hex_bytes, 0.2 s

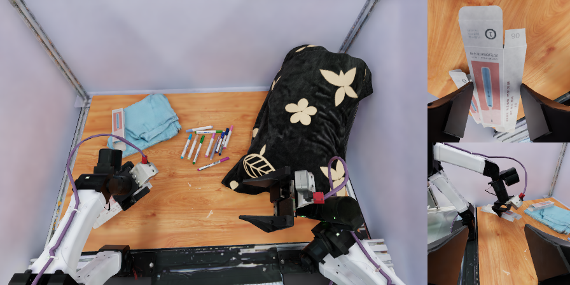R 85 566 162, -96 -24 12, 12 1 99, 81. L -289 802 250, 13 94 31, 61 17 -78, 73. Camera 902, 1 87 49, 100 -1 0

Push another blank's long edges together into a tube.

80080080080080080011B9849528D58737E17B433A
